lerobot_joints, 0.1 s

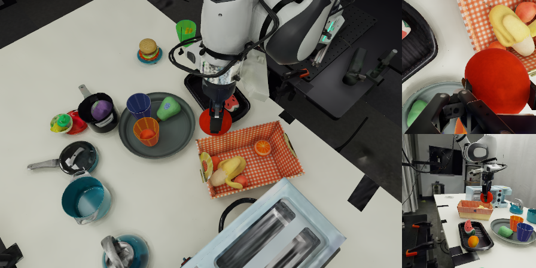R joints 28 15 -21 -127 18 148 41, 579 88 191, 13 10 -99, 72 67 16, 62. Camera 849 324 811, -31 -34 -89, -73 68 0
{"j1.pos": 28.3, "j2.pos": 14.8, "j3.pos": -20.5, "j4.pos": -126.6, "j5.pos": 18.3, "j6.pos": 148.0, "j7.pos": 41.1, "grip.pos": 70}

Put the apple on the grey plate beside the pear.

{"j1.pos": 23.5, "j2.pos": 22.0, "j3.pos": -23.6, "j4.pos": -119.1, "j5.pos": 18.9, "j6.pos": 144.9, "j7.pos": 46.9, "grip.pos": 25}
